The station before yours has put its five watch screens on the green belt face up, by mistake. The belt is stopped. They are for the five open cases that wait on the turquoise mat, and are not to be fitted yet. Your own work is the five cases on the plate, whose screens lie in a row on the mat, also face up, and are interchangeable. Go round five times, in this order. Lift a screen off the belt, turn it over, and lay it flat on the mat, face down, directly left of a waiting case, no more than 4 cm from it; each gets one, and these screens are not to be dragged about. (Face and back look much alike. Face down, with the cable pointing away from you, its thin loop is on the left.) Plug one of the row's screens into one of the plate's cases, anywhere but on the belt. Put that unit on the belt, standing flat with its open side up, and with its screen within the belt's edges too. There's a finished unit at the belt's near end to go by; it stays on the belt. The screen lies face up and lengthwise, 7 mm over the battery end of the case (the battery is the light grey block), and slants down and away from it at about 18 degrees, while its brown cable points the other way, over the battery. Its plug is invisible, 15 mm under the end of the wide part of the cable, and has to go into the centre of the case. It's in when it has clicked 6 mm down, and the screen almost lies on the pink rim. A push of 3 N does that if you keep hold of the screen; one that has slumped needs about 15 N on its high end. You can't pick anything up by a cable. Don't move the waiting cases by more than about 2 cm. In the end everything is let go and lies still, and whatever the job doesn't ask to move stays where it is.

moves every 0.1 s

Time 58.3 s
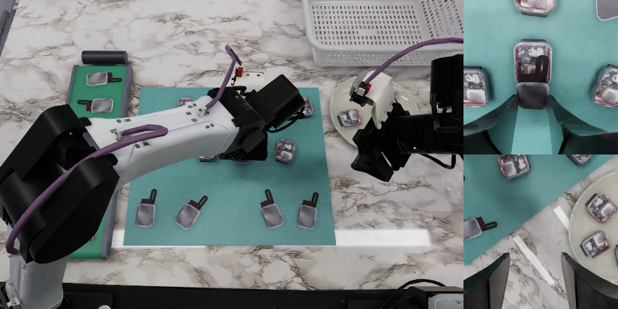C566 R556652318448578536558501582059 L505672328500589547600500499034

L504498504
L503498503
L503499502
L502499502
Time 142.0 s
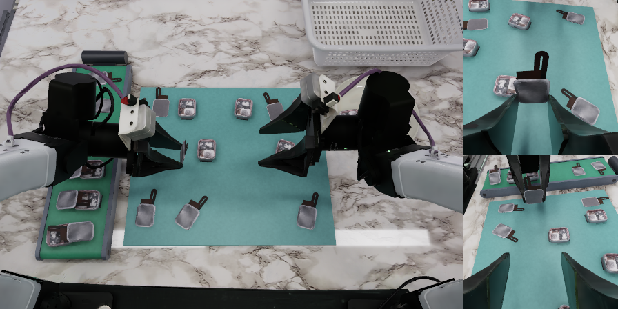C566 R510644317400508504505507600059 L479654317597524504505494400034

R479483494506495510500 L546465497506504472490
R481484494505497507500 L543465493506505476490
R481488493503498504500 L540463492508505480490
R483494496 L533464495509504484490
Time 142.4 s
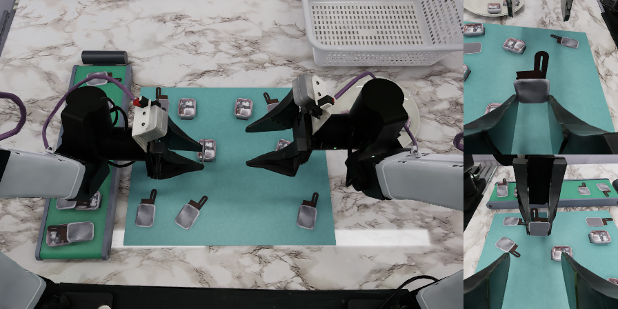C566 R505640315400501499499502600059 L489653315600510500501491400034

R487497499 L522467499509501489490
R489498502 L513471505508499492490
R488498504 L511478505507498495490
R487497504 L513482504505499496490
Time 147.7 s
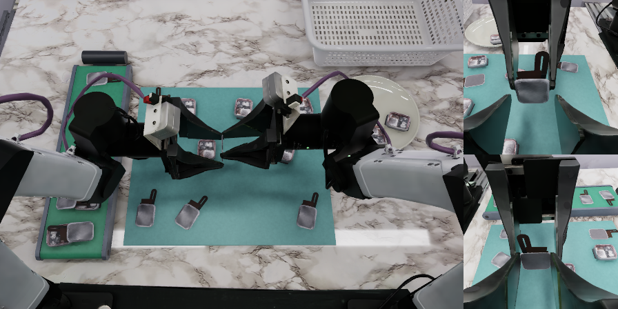C566 R495640316400501500500503600034 L496645315600501500500498400051

hold
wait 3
R509500500 L491500500
R518500501 L482500499
R520502504495502494490 L480501499496498506500
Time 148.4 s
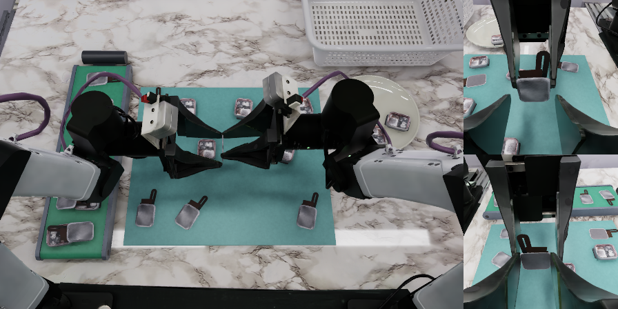C566 R496640316400501501501504600034 L495645316600501501501499400052

R520503506489503489490 L480503497492498512500
R514503509485505485490 L484507493487498518500
R508501513484505483490 L485513494484497521500
R504507517482508481490 L483522496481495523500
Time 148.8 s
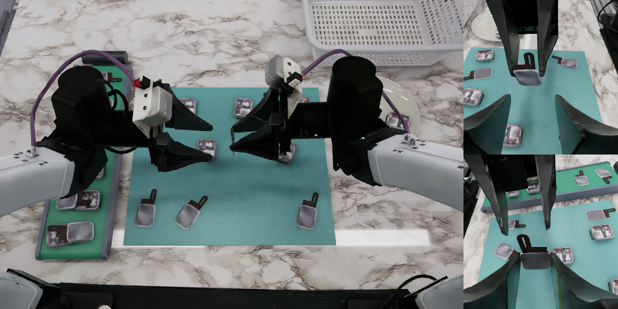C566 R499640320401514505507516598034 L491639316599512503504496400052

R504514517479509480490 L480530495478493525500
R504518517478511480490 L477531493478492525500
R501520517478511480490 L476527493480492525500
R499523517478512480490 L474524491482491524500
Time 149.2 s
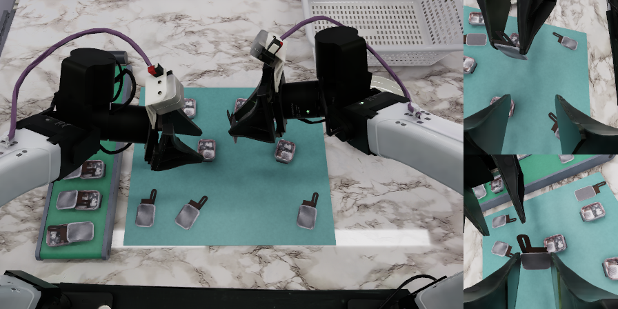C566 R499642328406531511521531593034 L487642317594534506513482403052

R498523517478512480490 L474521490483491523500
R499520517478513480490 L475521488483491523500
R499517518479515481490 L477520487484490523500
R499517518479517482490 L481521485485490522500
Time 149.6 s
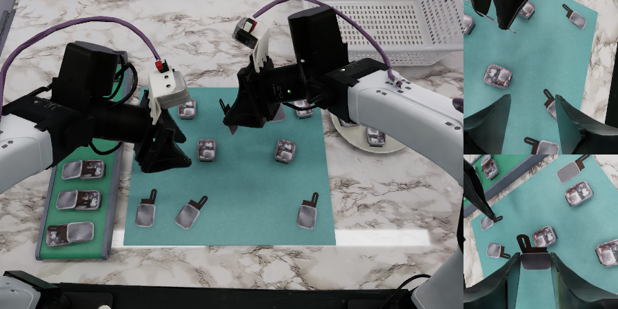C566 R497646335414550515538542582034 L481646315584553510528473408052

R499517516479518482490 L483521483486490522500
R499516517480518483490 L489520481486489522500
R499515518480519483490 L492518482487488521500
R499514518482520484490 L494517483488486521500
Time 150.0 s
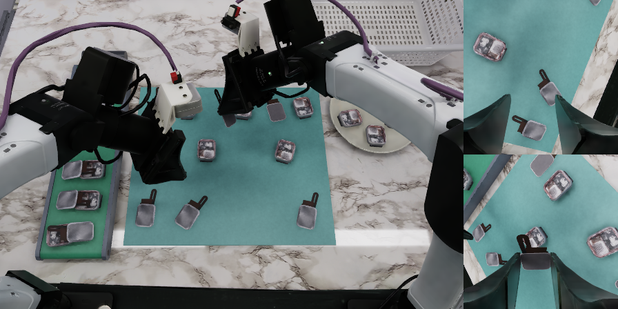C566 R495650341426565518558547567034 L479650310570570510541471414052

R499514518482521484490 L495517484489485521500
R499514517483522484490 L496516486490484521500
R499514518484523484490 L496515487490483521500
R500514517485524484490 L496517488490482521500
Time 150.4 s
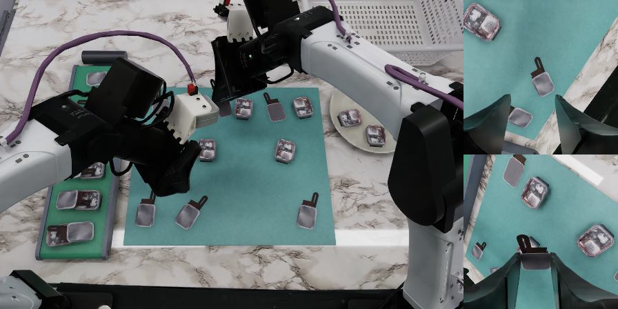C566 R493653349441578521576545548034 L479653306555583513556475421052

R500515517485525484490 L496520488490482521500
R501517515486525484490 L496522487490481522500
R502518514487526484490 L495522487491481522500
R504521511488526484490 L495521488492481522500
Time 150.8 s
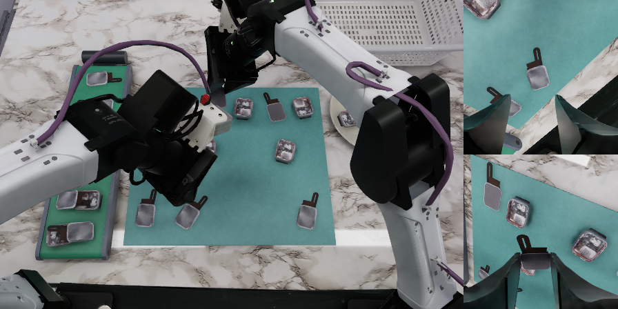C566 R491658355457587524589537525034 L480657302537592514571482432052

R505522509489527484490 L495521488493481522500
R506524506491527486490 L494521489494480523500
R507524504493528488490 L494520488495480523500
R508525500494521490490 L493522489497485518500
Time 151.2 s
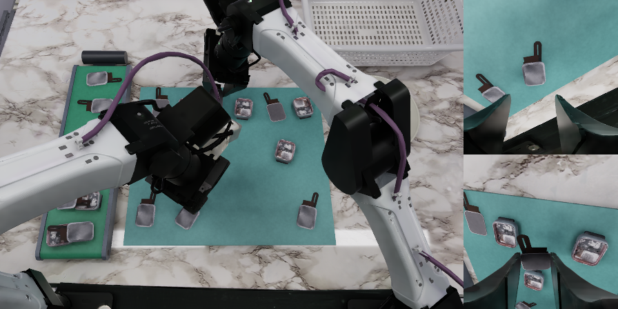C566 R491665358474593525596526502034 L481661299518597514582493444052

R507521501496514493490 L493523490498489513500
R504517502497508495490 L492522492498493508500
R504514502498505497490 L492523492498496507500
R502509502499504498490 L492523492497498506500
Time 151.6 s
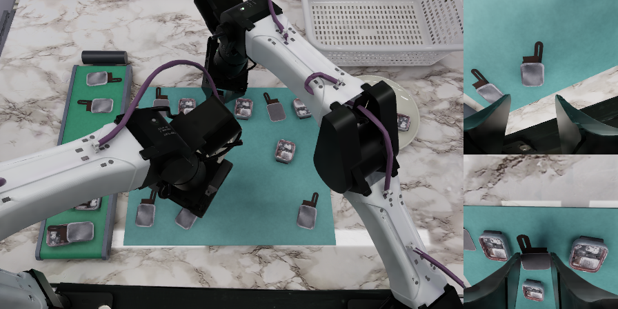C566 R492670358481595524597522494034 L482663298513598516586497449052

R502508501499503499490 L492525492497499506500
R502509501 L492525493497499505500
R502512500 L492526493497499505500
R502515500 L491526493497499505500
